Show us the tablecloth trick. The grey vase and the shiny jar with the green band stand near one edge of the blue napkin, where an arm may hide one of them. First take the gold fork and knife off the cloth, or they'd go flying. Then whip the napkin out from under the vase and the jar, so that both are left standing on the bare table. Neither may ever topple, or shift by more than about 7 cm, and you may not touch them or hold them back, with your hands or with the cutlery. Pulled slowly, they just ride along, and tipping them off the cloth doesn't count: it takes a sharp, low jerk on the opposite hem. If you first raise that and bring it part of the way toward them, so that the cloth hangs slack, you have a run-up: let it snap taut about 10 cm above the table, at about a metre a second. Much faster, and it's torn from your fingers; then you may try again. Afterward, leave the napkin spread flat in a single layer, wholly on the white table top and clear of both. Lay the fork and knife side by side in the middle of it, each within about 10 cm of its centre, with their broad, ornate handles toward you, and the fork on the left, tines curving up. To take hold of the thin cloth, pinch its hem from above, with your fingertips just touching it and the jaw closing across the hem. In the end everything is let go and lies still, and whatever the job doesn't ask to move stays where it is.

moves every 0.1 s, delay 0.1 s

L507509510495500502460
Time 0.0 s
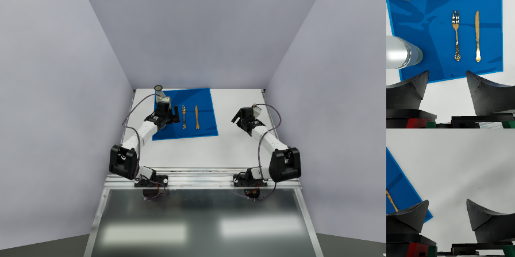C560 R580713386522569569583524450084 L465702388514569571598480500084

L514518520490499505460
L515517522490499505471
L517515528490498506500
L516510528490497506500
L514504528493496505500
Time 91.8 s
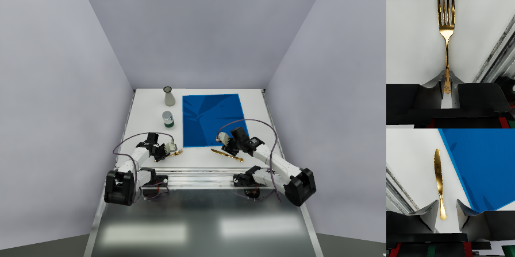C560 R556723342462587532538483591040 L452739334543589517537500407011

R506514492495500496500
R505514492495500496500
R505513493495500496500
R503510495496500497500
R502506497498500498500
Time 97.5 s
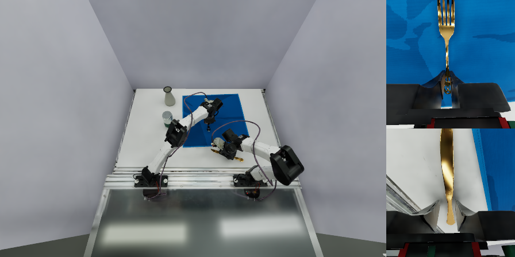C560 R559741336478597509537500593034 L528732399503591542600496501011

R494505508 L501497513507497503490
R494505508 L502497514508497503490
R494505508 L502496514508497502490
R494505507 L503495515508497502490
R494505508 L503493515509498502490
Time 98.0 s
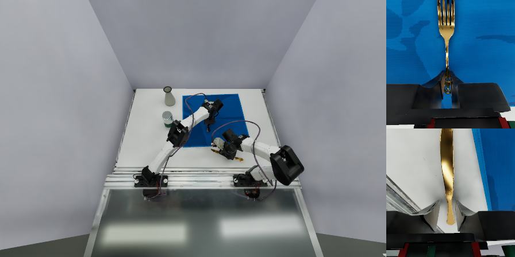C560 R559741336478597509537500593034 L528736399501592540600498502011

R494505508 L502490514509498502490
R494505508 L501489512509498502490
R494505508 L501488512509498502490
R494505508 L500488512509498502490
R494505508 L500488512509498502490
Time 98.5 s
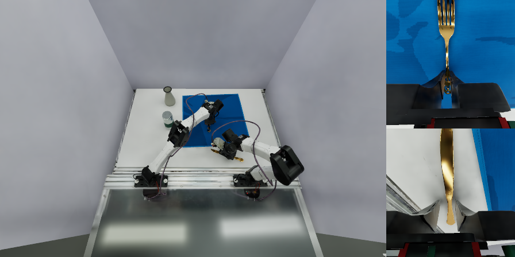C560 R559741336478597509537500593034 L529737399501592540600498502011

R494505508 L501488512508498501490
R494505508 L502488511507498501490
R494505508 L502490510506498500490
R494505508 L500496506503499500490
R494505507 L496505499
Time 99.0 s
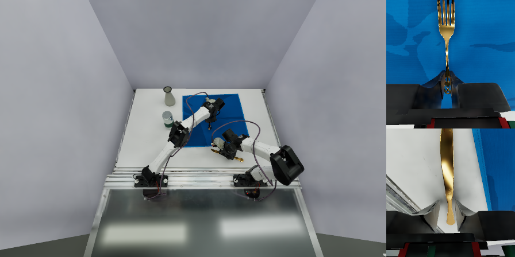C560 R559741336478597509537500593034 L530732403499588548600499504011

R494505508 L497506497
R494505508 L497506497
R494505508 L498503498
R494505508 L499502499
R494505507
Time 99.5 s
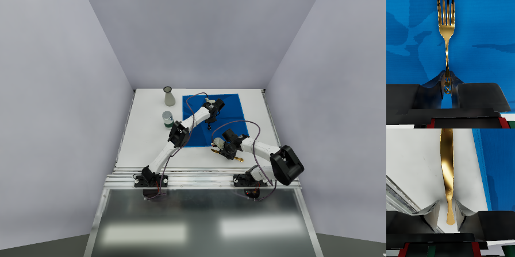C560 R559741336478597509537500593034 L529734402498588547600500504011

R494505508
R494505508
R494505507 L500507499499500501490
R494505508 L500514499498500501490
R494505508 L500516499499500502490
R494505508 L500518499
R494505508 L501515499
R494505508 L500511500
R494505507 L501507501501500501519
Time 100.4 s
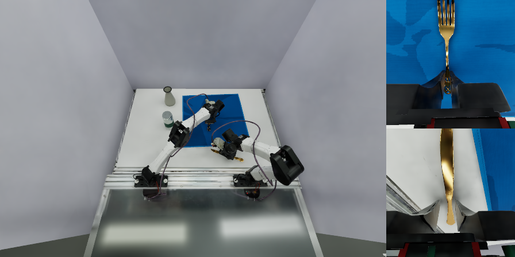C560 R559741336478597509537500593034 L529737402497589546600501504011

R494505507 L501506501501500501519
R494505508 L500505500501500501518
R494505508 L500504500
R494505508 L500504499
R494505508
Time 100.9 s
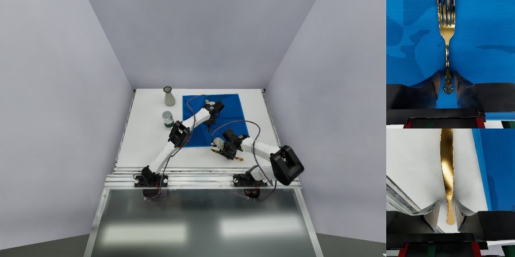C560 R559741336478597509537500593034 L529739402497589546600502504029

R494505508
R494503508
R494500507
R494500508 L500496501499500499500
R494500508 L500491501
R494501508500499501486 L499476500501500497500
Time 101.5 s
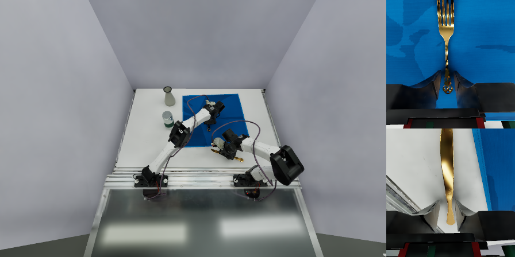C560 R559741336478597509537500593034 L529738402496588547600502504029

R494501508500499501486 L498462499504500497500
R494501507500499502490 L497459497504500497500
R495501503500499502479 L489453488505502496514
R495501503500499503480 L482450480504505496514
R496501501499499502488 L476454473503507496510
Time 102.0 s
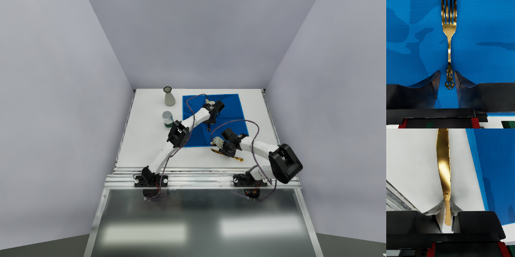C560 R558741338479597510537498593012 L526735399495589546600503504038

R497501499499499502490 L481456477505509494500
R497501499499499502490 L483465477504511494500
R497501500499499502490 L481475473501511495500
R497501500 L481479470500512495500
R497501500 L480480468499512495500
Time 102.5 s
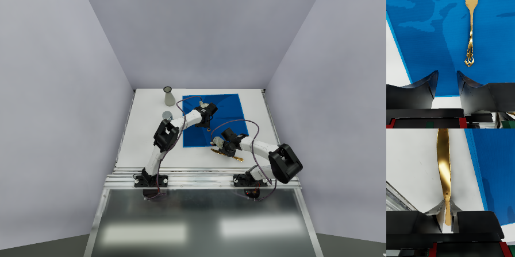C560 R558741339479597510537498593011 L514726387498588547600505496043

R497501499 L479478468499513495500
R497501499 L480477468499513495500
R497501499 L479479468499513495500
R497501500 L480482469499512496500
R497501500 L487486477499510496500
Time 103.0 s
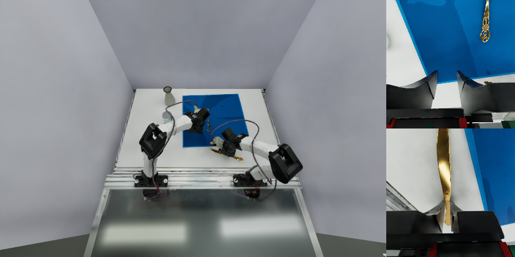C560 R558741339479597510537498593011 L502722374503589545599505485043

R497501499 L490487481499509496500
R497501499 L492490483498508496500
R497501499 L491491482498507497500
R497501500 L492490484498507496500
R497501500 L494490486498506496500
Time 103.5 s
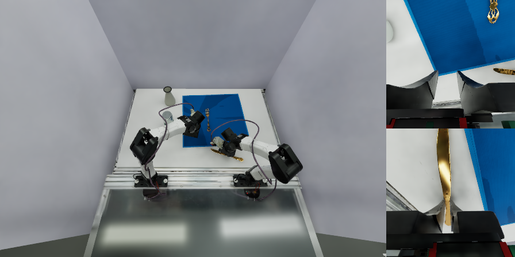C560 R558741339479597510537498593011 L497720367506590543598504478043

R497501500 L494492487498506497500
R497501499 L496493488498505497500
R497501499 L496493488498505497500
R497501499 L495493488498505497500
R497501500 L495493488498505497500
